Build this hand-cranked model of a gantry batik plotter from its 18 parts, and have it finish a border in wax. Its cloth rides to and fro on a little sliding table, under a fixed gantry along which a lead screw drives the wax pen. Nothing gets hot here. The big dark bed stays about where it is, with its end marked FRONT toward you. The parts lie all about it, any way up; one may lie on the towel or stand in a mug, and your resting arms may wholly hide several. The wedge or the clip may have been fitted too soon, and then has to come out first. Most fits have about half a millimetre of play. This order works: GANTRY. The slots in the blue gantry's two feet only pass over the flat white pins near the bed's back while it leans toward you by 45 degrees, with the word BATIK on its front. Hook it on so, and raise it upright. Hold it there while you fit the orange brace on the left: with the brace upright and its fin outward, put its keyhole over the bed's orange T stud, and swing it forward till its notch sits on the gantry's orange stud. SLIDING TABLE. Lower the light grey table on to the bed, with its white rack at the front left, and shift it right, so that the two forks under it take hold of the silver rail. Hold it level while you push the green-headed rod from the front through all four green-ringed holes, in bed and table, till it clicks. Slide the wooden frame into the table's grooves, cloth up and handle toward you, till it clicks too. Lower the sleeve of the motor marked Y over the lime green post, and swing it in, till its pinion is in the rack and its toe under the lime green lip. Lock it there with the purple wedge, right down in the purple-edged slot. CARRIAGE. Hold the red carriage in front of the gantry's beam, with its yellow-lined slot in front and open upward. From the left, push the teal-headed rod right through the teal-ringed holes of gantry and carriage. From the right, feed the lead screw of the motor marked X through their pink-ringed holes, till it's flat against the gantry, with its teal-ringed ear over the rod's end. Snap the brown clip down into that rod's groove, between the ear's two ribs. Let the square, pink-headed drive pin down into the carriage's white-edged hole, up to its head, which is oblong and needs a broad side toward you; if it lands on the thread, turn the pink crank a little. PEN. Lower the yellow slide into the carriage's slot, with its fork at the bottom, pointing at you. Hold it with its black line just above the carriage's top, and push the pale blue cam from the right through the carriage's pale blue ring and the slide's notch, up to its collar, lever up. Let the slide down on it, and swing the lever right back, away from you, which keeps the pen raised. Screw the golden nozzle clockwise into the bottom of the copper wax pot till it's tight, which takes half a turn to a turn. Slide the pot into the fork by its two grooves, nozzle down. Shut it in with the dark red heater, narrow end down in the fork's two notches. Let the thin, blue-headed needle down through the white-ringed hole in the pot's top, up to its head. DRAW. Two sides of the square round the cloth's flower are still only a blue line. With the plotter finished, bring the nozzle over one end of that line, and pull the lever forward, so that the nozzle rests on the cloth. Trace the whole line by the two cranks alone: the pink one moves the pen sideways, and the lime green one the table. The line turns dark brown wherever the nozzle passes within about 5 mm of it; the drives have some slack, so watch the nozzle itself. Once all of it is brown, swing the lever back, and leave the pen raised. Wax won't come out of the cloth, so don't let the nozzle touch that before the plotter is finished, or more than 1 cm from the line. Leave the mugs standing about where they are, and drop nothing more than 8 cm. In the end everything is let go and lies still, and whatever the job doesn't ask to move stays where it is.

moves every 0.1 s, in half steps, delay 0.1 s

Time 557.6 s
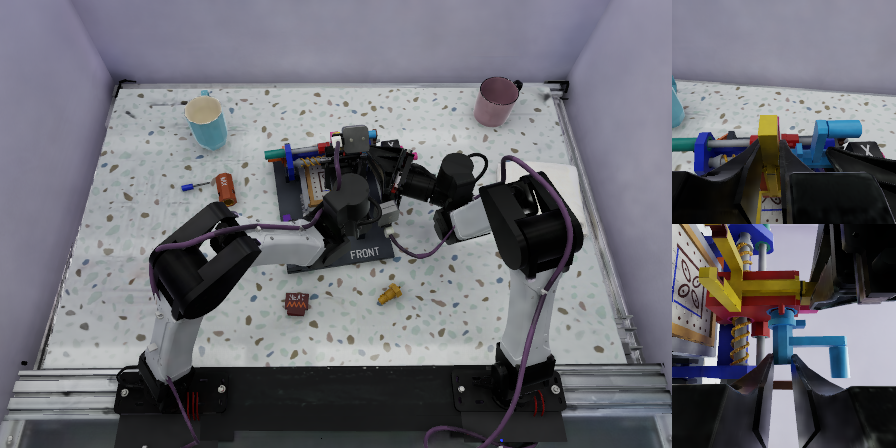C561 R512701401407501537499400499018 L501690400484497599599502516014

R485498500
R485498500
R489498500
R493500501
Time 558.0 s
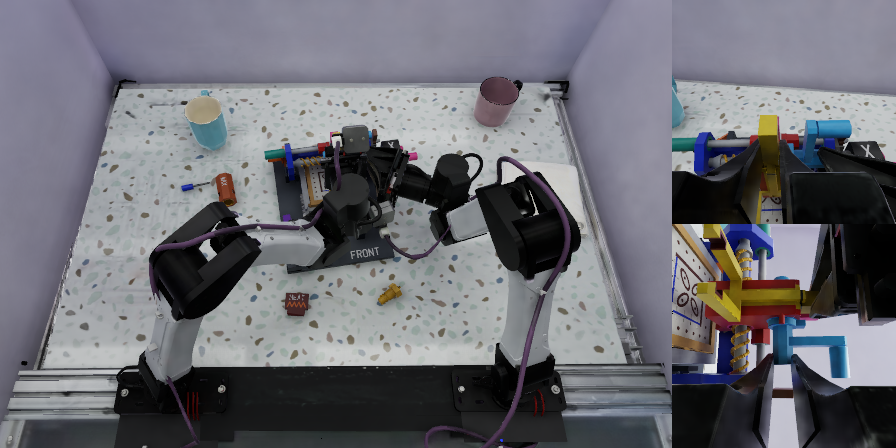C561 R511701401407501537499400499018 L501690400484497599599502516014

R493498501
R493500501
R495498502
R495498502
R496498500
R496498500
R496498500
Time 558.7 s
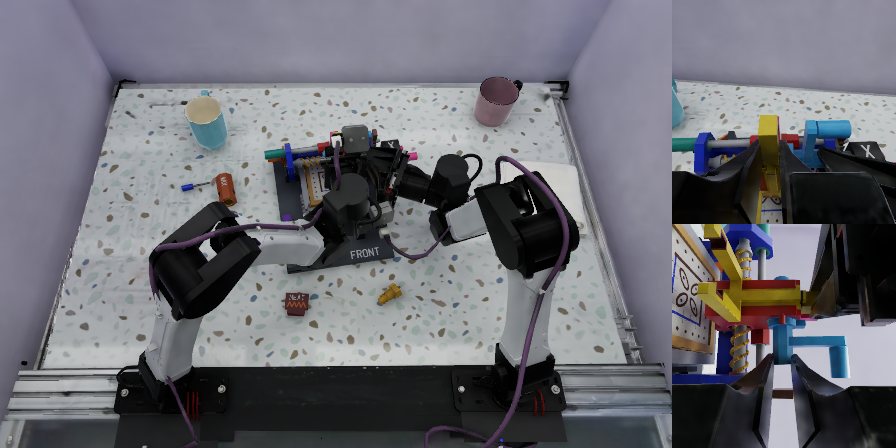C561 R511701401407500537499400498018 L501690400484497599599502516014

R496498500
R496498500
R496498500
R496498498
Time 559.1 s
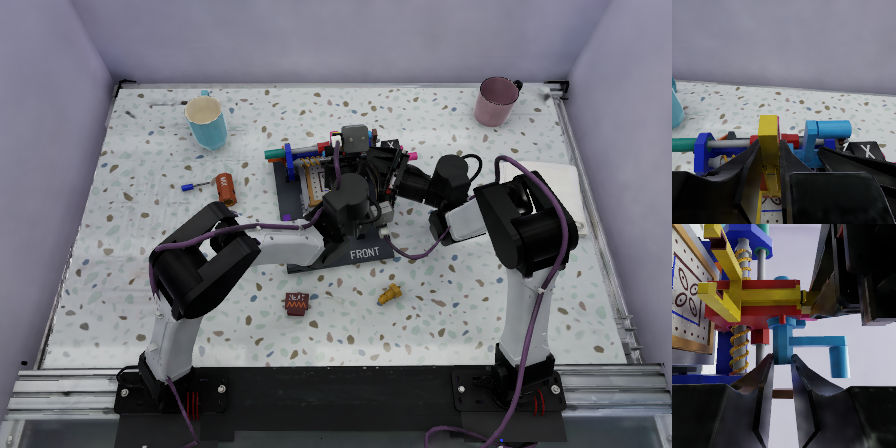C561 R511701401407500537499400498018 L501690400484497599599502516014

R496498498 L504502502500502496490
R496498498 L508506501501504494490
R496498498 L509508500501504494490
R496498498 L509510500501504494490
L503510499500502496490
L501510498499500497490
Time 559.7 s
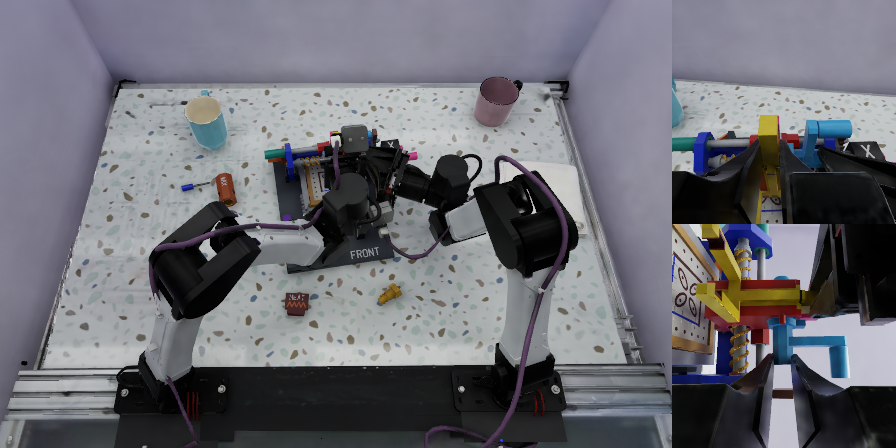C561 R511701401407500537500400498018 L501691400484497599599501516014

L501508498
L503508499
L503508499
L503508499
L503508499
L503508499
R496500498 L503506499
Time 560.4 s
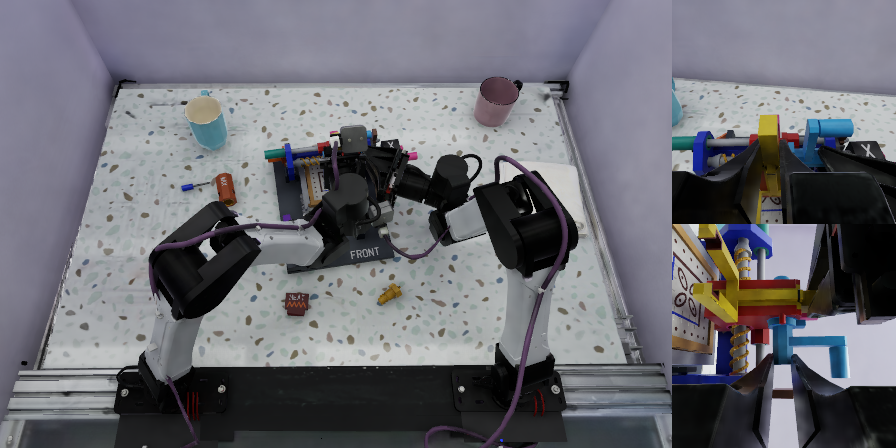C561 R511701401407500537500400498018 L501691400484497599599500516014

R496500498 L503506499
L503504499
R496500498 L503504499
L503504499
R496498498 L503504499
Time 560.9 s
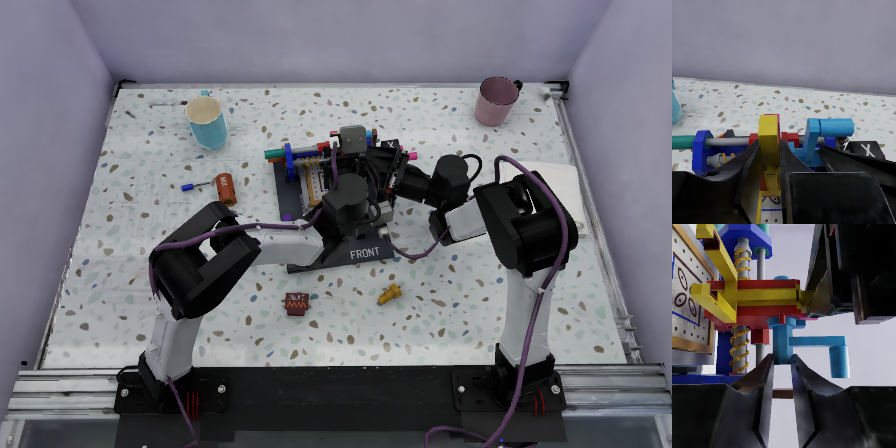C561 R511701401407500537500400498018 L501692400484498599599500516014

hold
hold
L503496499
R496500498 L503496499
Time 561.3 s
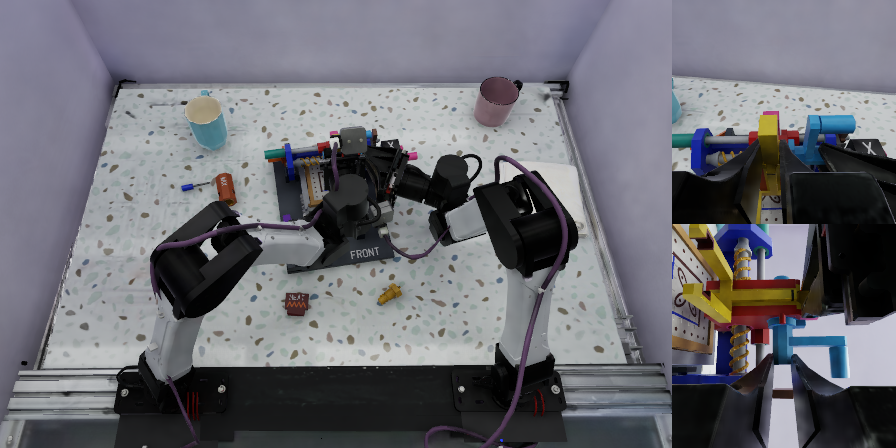C561 R511701401407500537500400498018 L501692400484498599599501516014

L503496499
R496500498 L503496499
L503496499500502500514
L503496499500502500507
R496498498 L501496498500502500506
R498500495
R496500494
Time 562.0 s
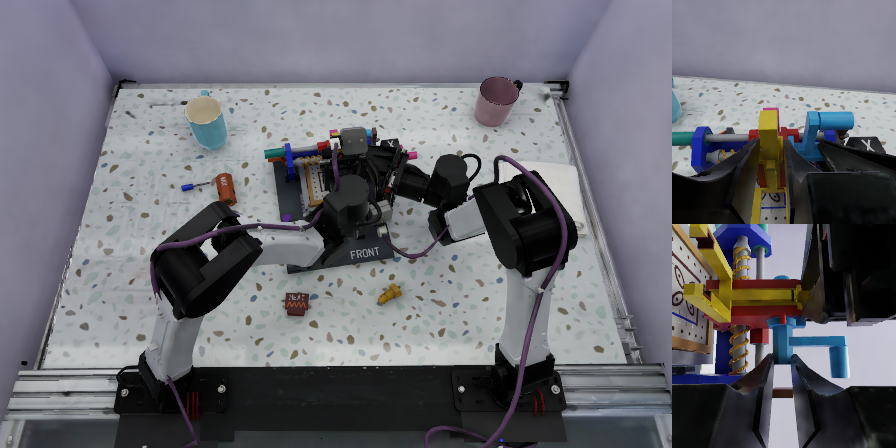C561 R511701402408499538500400498018 L501692400484498599599501516021

R498500495 L500496500
R498500495
R498500495 L496500500499498502500
R498500495 L492502499498496504500
R498500495 L493482475
R500500496 L494462454497494503500
R499500497 L494460454497496503500
R499500497 L500448445498496499500
R499500497 L500446445497498497500
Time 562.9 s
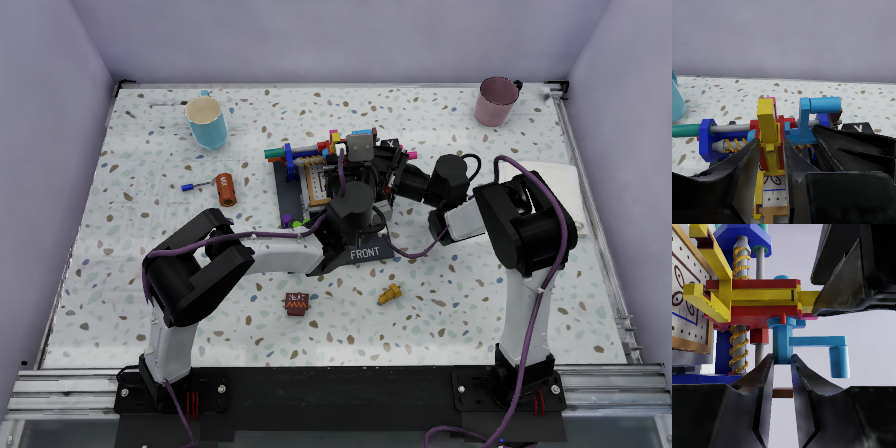C561 R511701402408499538500400498018 L503689392487500599599505513021

L476468459491496492500
R497500497 L457484475486496487500
R499500497 L427510497478492486500
L415534511472492488500
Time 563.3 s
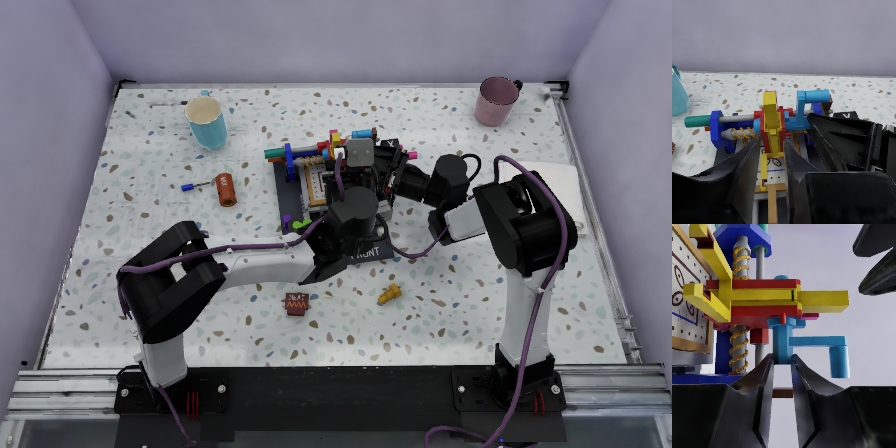C561 R511701402408499538500400498018 L500686387488506599599502512021

R499512497492498499490 L410550515467494490500
R499524497486498496490 L411558514465496491500
R499530497483498495490 L428548510469498491500
R503526497472500494490 L428542510470498489500
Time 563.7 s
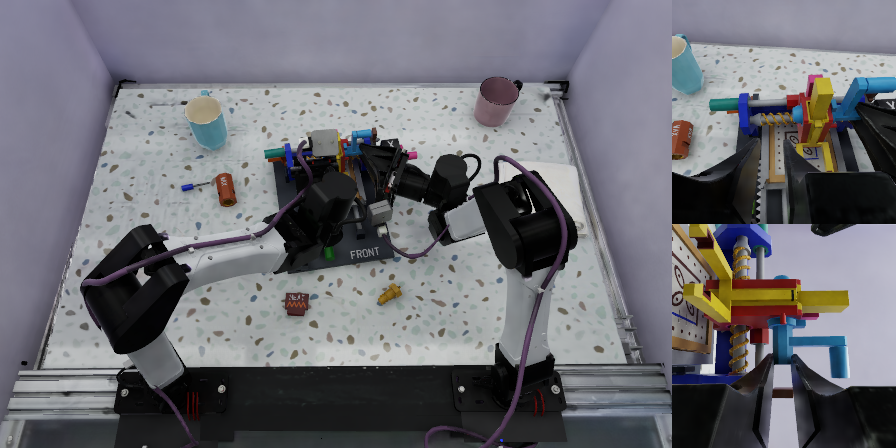C561 R511701402408499538500400498018 L487694389486524596599503514021

R506524496462500492490 L428538510472498488500
R509522493454500491490 L419540511471496487500
R511522494451500492490 L416538513471496487500
R512522492451500492490 L417538514471496487500
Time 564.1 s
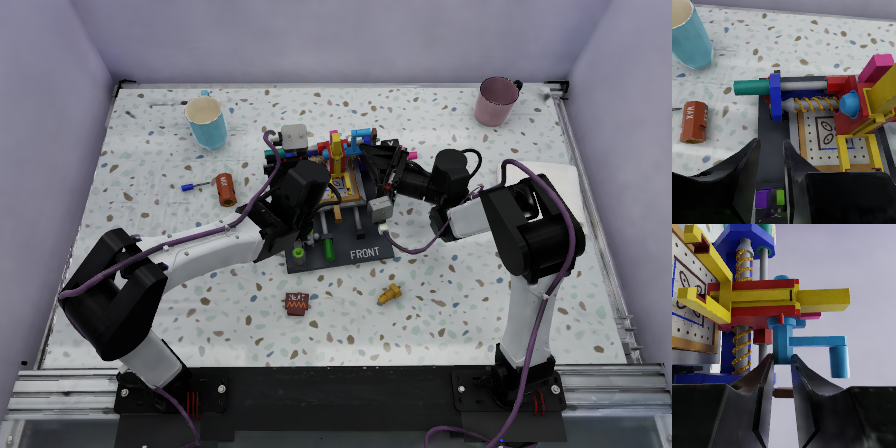C561 R511701401408507538497401510018 L475701390485540591599502515021

R512520492453500493490 L420538513472496490500
R512520492461500494490 L448524510480498491500
R512518492461500494490 L450520515482500492500
R513518490461498494490 L444518524482500492500
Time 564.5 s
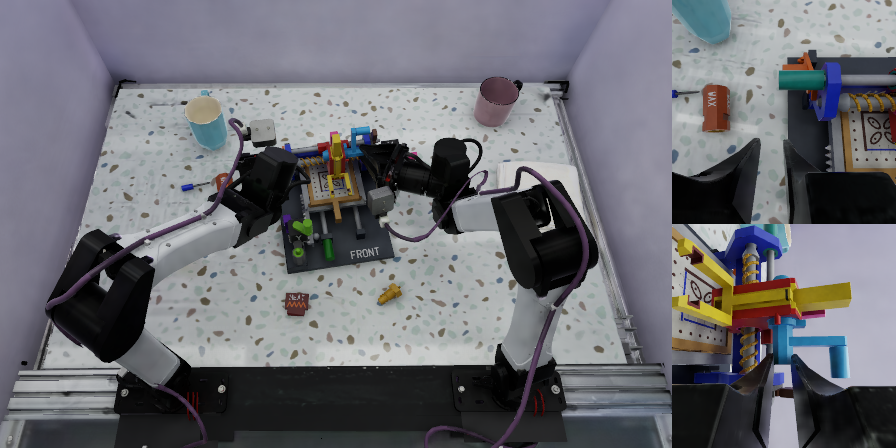C561 R511701401408514537495403525018 L464709390485554583599502517021

R513516490459498495490 L431518533479500493500
R514516489457498494490 L418516543481496494500
R515516487457498494490 L423512547485496494500
R515514487454498495490 L427512551489496495500
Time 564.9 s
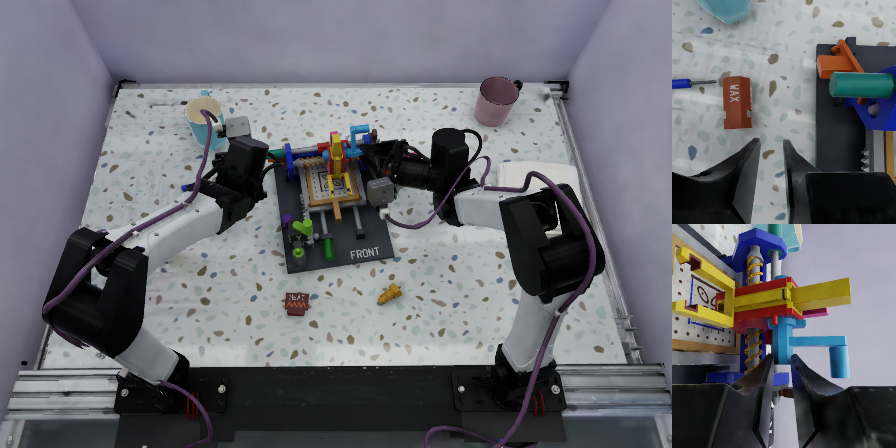C561 R511701401409522534493409540018 L450715393484566573598500522021

R515514485462498497490 L444504543493498497500
R516512483456498496490 L454516550496498498500
R516512483454498495490 L464524552
R516512483456498496490 L471522553504500500500
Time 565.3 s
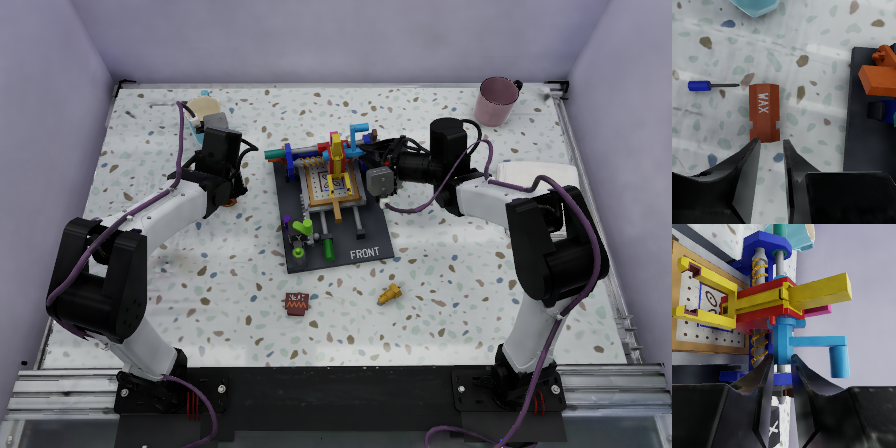C561 R511701401409528531491414551018 L443720395484571568597500524021

R517518481450498495490 L479506548508500501500
R516522479444500493490 L490484544513500501500
R516522479436500492490 L494474543515500500500
R516524479433498493490 L495472541515500500500
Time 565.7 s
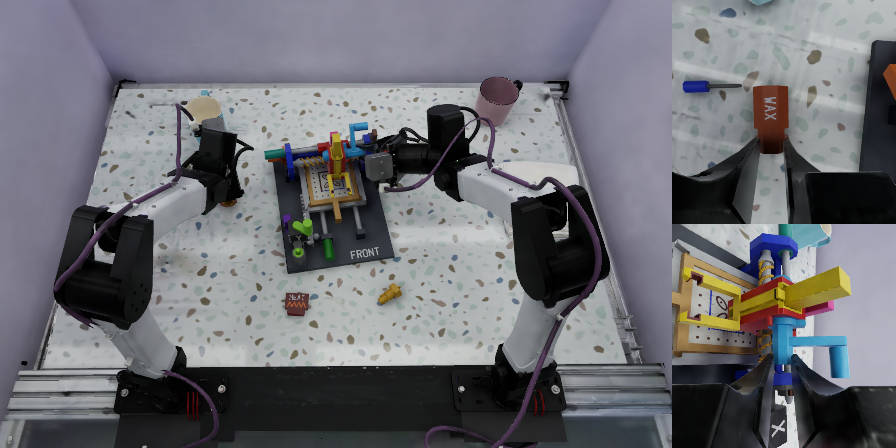C561 R511700401411538525488428568018 L442724396484574566597500524021

R516522479433498495490 L494472543517500501500
R517520477432498496490 L492472542516500503500
R517518475432498496490 L492474538514498502500
R518516473432498496490 L492480527510498502500
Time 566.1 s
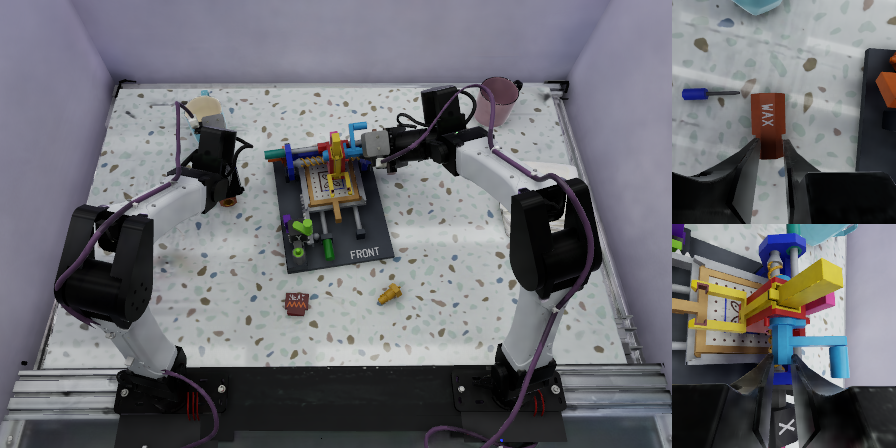C561 R511700401412546516487445582018 L442722399484571569597499523021

R518514473432498496490 L494490515506498502500
R518512473431500498490 L494498504
R516510479437500499490 L494502498
R515510480445500502490 L495502496
